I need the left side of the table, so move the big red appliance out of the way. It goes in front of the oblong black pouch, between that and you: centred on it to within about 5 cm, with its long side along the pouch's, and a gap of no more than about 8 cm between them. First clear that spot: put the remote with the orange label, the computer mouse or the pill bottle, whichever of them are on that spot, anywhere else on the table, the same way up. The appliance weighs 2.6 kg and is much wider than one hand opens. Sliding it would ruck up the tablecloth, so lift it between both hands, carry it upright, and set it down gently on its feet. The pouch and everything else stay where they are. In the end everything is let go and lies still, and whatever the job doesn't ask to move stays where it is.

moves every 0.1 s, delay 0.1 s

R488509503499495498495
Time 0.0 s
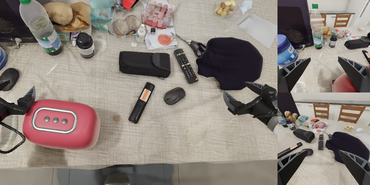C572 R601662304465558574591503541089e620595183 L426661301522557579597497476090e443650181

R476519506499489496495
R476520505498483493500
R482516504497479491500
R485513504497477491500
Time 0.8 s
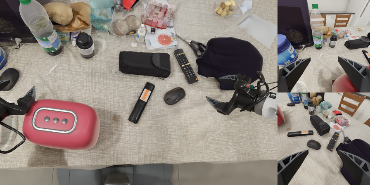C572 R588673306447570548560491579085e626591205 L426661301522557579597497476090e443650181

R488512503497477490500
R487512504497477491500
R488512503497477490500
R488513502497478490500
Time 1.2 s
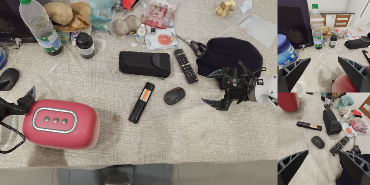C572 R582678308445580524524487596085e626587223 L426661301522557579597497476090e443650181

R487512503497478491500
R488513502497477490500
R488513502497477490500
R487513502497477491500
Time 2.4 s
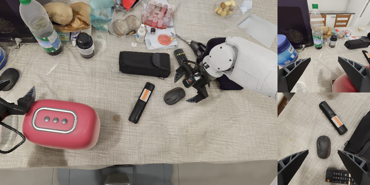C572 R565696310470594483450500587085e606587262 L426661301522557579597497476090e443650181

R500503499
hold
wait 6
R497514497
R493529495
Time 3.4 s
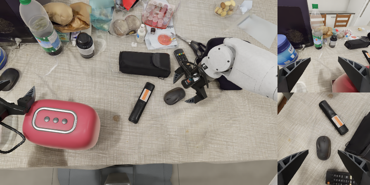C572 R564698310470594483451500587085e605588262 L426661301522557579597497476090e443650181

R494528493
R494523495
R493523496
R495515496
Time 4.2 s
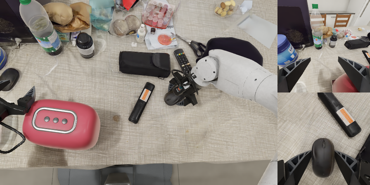C572 R561711308470594483450500587058e601595266 L426661301522557579597497476090e443650181

R500499500500500500460
R500500500500500500460
R500491500
R500481500
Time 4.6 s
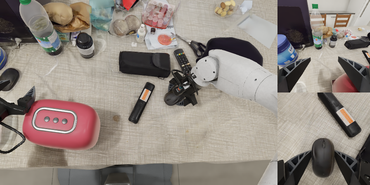C572 R561711307471594483450500587058e601594266 L426661301522557579597497476090e443650181

R499472502
R499468502
R499480502
R499493502
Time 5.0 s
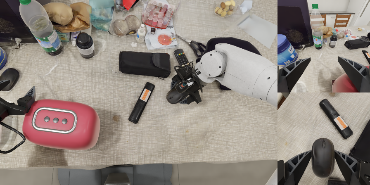C572 R561702307471594482450501587058e605589263 L426661301522557579597497476090e443650181

hold
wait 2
R500499486500503500490
R501499471500505500490
R503501465499505500490
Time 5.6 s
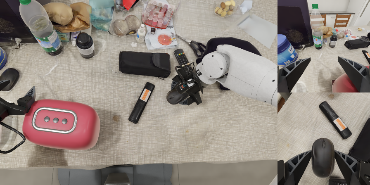C572 R561700304470594484453500588058e608588260 L426661301522557579597497476090e443650181

R503501465500505501490
R503500464500506501490
R503500464499506500490
R502499465500505500490
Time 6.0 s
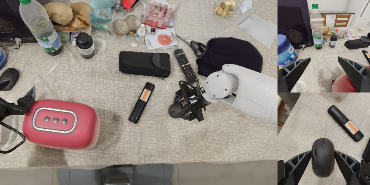C572 R562700290469594487460500592058e616587249 L426661301522557579597497476090e443650181

R502499464500506501490
R502500465499506501490
R502501465499506500490
R502501464500506500490
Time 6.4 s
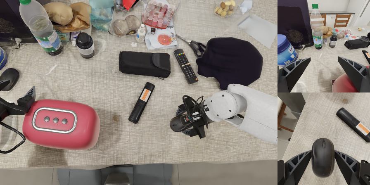C572 R563699276468594489468500595058e622587237 L426661301522557579597497476090e443650181

R501501465500506501490
R501508467500504501490
R502516468
R502516472
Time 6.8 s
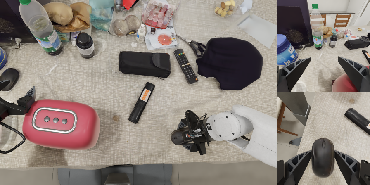C572 R564702264467594493475498597058e625589225 L426661301522557579597497476090e443650181

R501519483
R500525492
R502518494498499500528
R502507495498499499528
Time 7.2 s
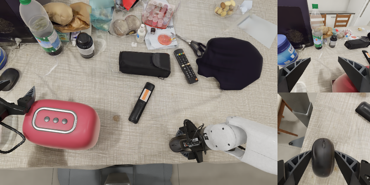C572 R564709259466594493475498597058e625589227 L426661301522557579597497476090e443650181

R501502498499500499522
R500501497
R500501497
R500501498
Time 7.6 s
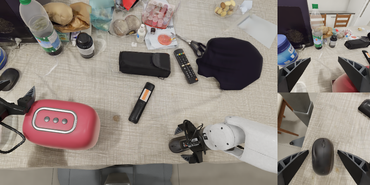C572 R564710258467594492475500597084e625590229 L426661301522557579597497476090e443650181

hold
R504487500
R508474501
R505468506
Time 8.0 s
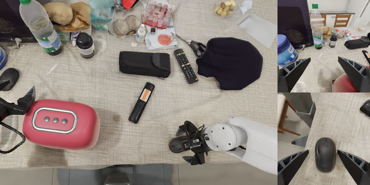C572 R566707256468594489474502597084e625589225 L426661301522557579597497476090e443650181

R502466507
R500479506
R499493505
R500499503
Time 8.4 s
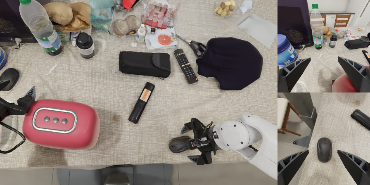C572 R567697257467594490474501597084e627590213 L426661301522557579597497476090e443650181

R500499503
R500499503
R500499503
R500499502
hold
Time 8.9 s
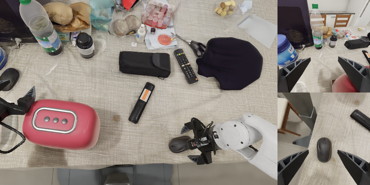C572 R567697258467594491475501597084e627590213 L426661301522557579597497476090e443650181

hold
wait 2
R490489508501505500486
R480479516500510500486
R478481517501517501492
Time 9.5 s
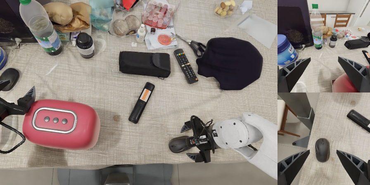C572 R565694260467594493481501598075e627590213 L426661301522557579597497476090e443650181

R481489516501522501500
R484494510500523501500
R486496508500523500500
R486497507499523500500
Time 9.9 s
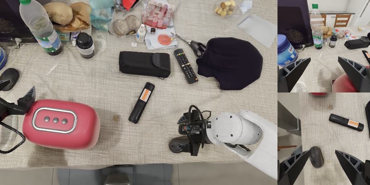C572 R557689267466594506515499599070e627589215 L426661301522557579597497476090e443650181

R486498507499523500500
R486499507500523500500
R486500506499523501500
R486502505498523501500
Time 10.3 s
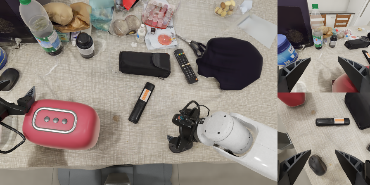C572 R552688272470594518551499586070e626588221 L426661301522557579597497476090e443650181

R487501506499523500500
R486500507500522500500
R485501507500522500500
R485502507499523500500
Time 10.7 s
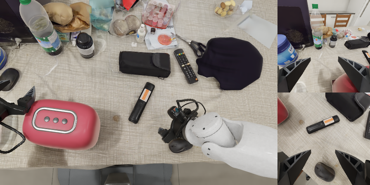C572 R547688276478594528579500562070e623588233 L426661301522557579597497476090e443650181

R485502507499522500500
R485502508500522500500
R486502509500523500500
R486502508499523500500
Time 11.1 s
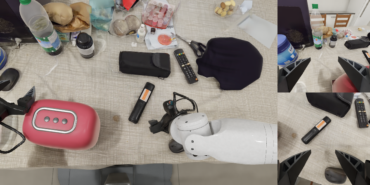C572 R543689280488594533594500533070e618589246 L426661301522557579597497476090e443650181

R485502509500523500500
R485503510500523500500
R485503509500523501500
R484503511500523501500
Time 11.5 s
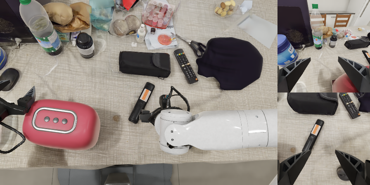C572 R538689284501594535600500497070e608594259 L426661301522557579597497476090e443650181

R483504511500524500500
R477506519500521500500
R471509523500517501500e459505527
R477511522500510500500e466500521
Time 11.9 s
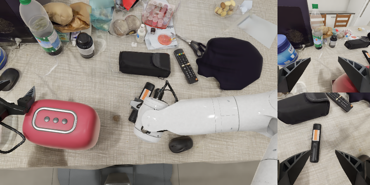C572 R530691291513594531591501460070e595600269 L426661301522557579597497476090e443650181

R484512519
R494513510
R499512503
R501507500e497496502
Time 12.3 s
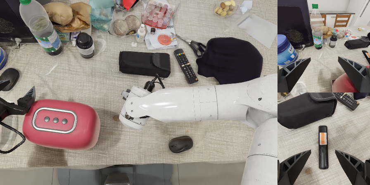C572 R524695297515594531589500455070e587601274 L426661301522557579597497476090e443650181

R501504499e498494503
hold
hold
hold
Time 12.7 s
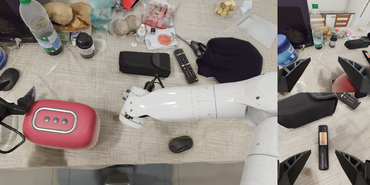C572 R524697297515594531589500455070e585601275 L426661301522557579597497476090e443650181

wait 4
R502514504500499500500
R504528508
R506529505
R505526505
R504526507
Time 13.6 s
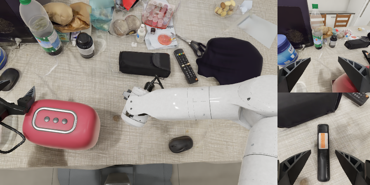C572 R525706301515594531590501456070e584604274 L426661301522557579597497476090e443650181

R504517503
R502506500499499500460
R499501499500499500460
R500500499500500500460
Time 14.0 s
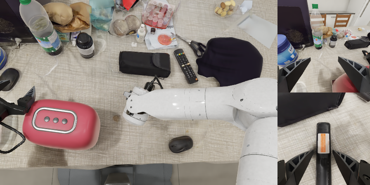C572 R526711302515594531590500456048e583607274 L426661301522557579597497476090e443650181

R500500499500500500460
R500501499500500500460
R500501499500500500460
R500491499
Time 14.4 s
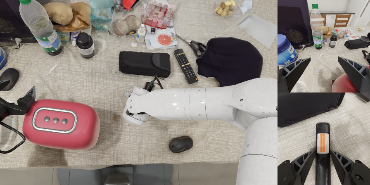C572 R526711302515594531590500456041e583607274 L426661301522557579597497476090e443650181

R500482499
R499472502
R499467503
R498479503
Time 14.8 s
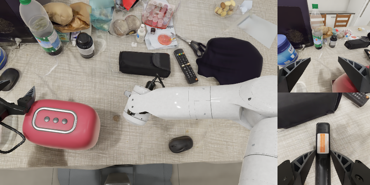C572 R527704301515594531590499456041e585603274 L426661301522557579597497476090e443650181

R498492503
hold
hold
R500499501
R500499501
R499499501
R499499501
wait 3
R513496496
R527492491
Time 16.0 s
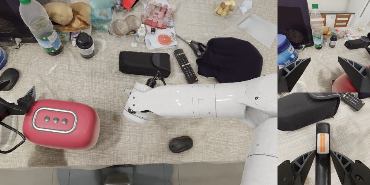C572 R527700301515594531590501456041e588601274 L426661301522557579597497476090e443650181

R535492487
R523495491
R523498491
R530499489
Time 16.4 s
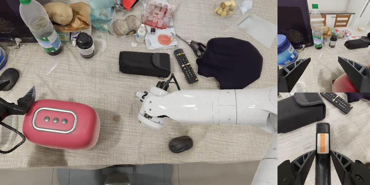C572 R537697298515594532590501456041e597597268 L426661301522557579597497476090e443650181

R537500485
R524500490
R523500490
R529500489
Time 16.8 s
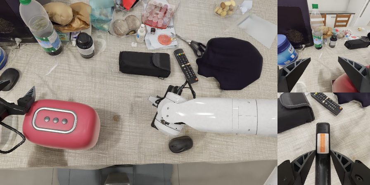C572 R548696294515594531590500456041e605595262 L426661301522557579597497476090e443650181

R536501485
R524501489
R524501489
R529501488
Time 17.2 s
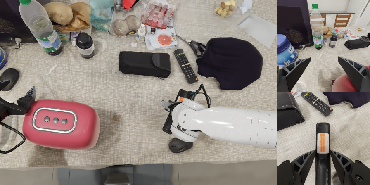C572 R559696290515594532590501457041e614592251 L426661301522557579597497476090e443650181

R536502485
R523501490
R523501490
R529500488499501500490
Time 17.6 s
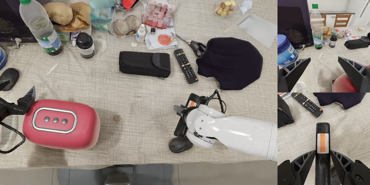C572 R570696286515594532590501457041e621590239 L426661301522557579597497476090e443650181

R537501484
R523501490
R522501489
R528500488
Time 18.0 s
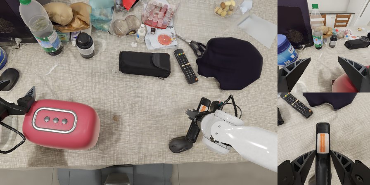C572 R581696282516594531589500455041e625589227 L426661301522557579597497476090e443650181

R536501485
R524501490
R524502490
R529503489
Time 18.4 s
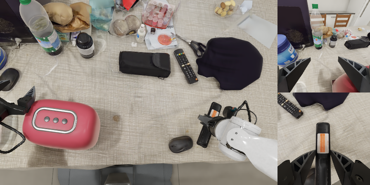C572 R592696277515594531590500456041e627589210 L426661301522557579597497476090e443650181

R537504486
R524503490
R520512491
R521522491
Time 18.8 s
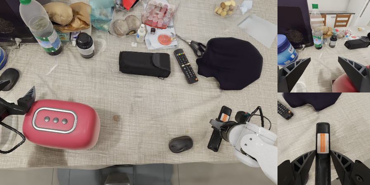C572 R603697274515594531590500456041e626589201 L426661301522557579597497476090e443650181

R525526487
R514529490
R506532494
R501521494498499500530
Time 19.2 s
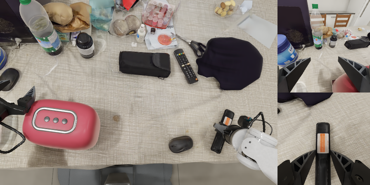C572 R610707272515594532589501455041e626589203 L426661301522557579597497476090e443650181

R501508494498499500530
R501502496499500500524
R501502496499500500506
R501502496
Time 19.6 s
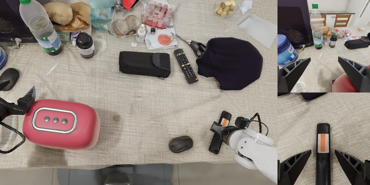C572 R610710272515594531590501456069e627589208 L426661301522557579597497476090e443650181

R501502496
R501502497
R499488495
R497474492
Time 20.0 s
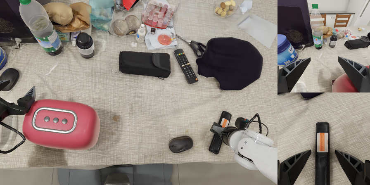C572 R610710270515594530590500456069e626589206 L426661301522557579597497476090e443650181

R496466498
R497465501
R499479503
R500493503
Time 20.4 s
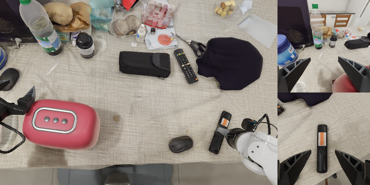C572 R609698268515594530590500456069e624587194 L426661301522557579597497476090e443650181

Re499503496
Re499503496
hold
hold
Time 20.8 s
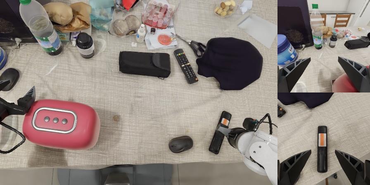C572 R609697268515594530590500456069e624588192 L426661301522557579597497476090e443649181

hold
R483491500501499500520 L494500490
R466483500501499500520 L487500480500502500500
R451483501504493503510 L482503471500507499500
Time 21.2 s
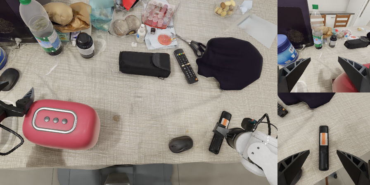C572 R605695268516594530590499456083e624588192 L425660299523556580597497475090e442649179

R445486502507486504500 L480506468501512499500
R447494498508482505500 L480510471501515499500
R450498497509479505500 L484511475500516499500
R456502495509479505500 L488514479501516499500
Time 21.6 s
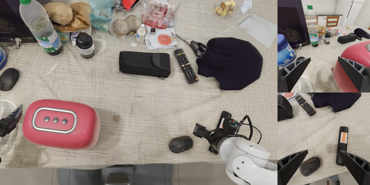C572 R584690270503590544597508477089e624587192 L419662287540553575589495456090e435644173

R457504496510479505500 L491516481501517499500e465481493
R460506495510479505500 L494519483501517498500e461478495
R460508495509479505500 L496523483500518499500
R462509495509479504500 L500524487500517499500
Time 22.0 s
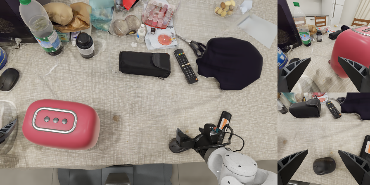C572 R567690270483582555598516507089e625586195 L417667281557550566577496437090e423638172

R461509495509478504500 L501522492501517499500e468486513
R461510495509478504500 L504522495502517498500e465484517
R461510496510478504500 L504525493500518499500
R461510496510478504500 L506524496500518498500
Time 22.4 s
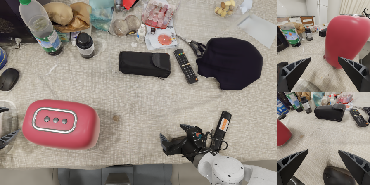C572 R549693270457569559588518543089e626590212 L418678276575547547555496417090e409633178

R461510495509478504500 L505521501502517498500
R461510496510478504500 L506521502503517498500e469484535
R462510496510478504500 L506522500502518499500e467477539
R461509498510478503500 L505525498500518500500
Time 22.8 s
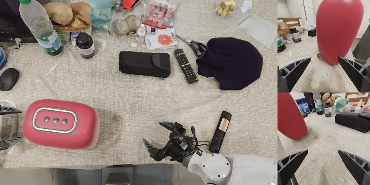C572 R532695269435556551569515571089e622596233 L422688274586542528531498405090e400630192

R460508499511478503500 L505525500501518500500
R456508500511478504500 L505526502501514500500
R452510500511479504500 L503528502501511501500e495491550
R448511500509484503500 L504523503501506500500
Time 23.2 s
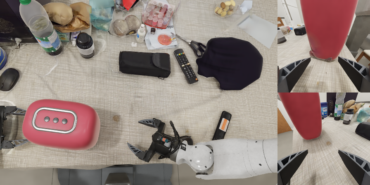C572 R514699268418545535542505591089e612604250 L426699273591540508509499400090e393625210

R447512500505490502500 L502519504
R454511500503494501500 L504515503
R463511501 L505513502
R477514501 L504511501
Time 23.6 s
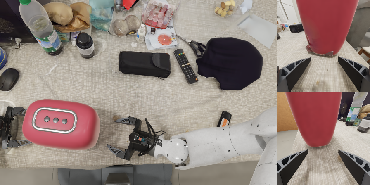C572 R494703268413540527530500595089e599614260 L427707273591541505506500400090e395626220

R486516501 L503509501
R494515502 L502507501
R497512502 L501506501
R500510503 L501505501
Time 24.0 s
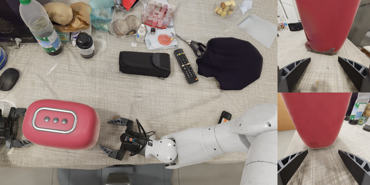C572 R489709268413540527529500596089e593619262 L427711273591540506506500400090e397627223

R501508502 L501504500
R500505501 L501503500
R500504501 L501504499
R500502502 L501503499
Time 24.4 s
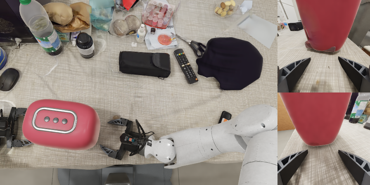C572 R488711268413540527529500596089e592621262 L428711274591540506506500400090e397627225

R501502502 L501503499
L501503499
L501503499
L501503498
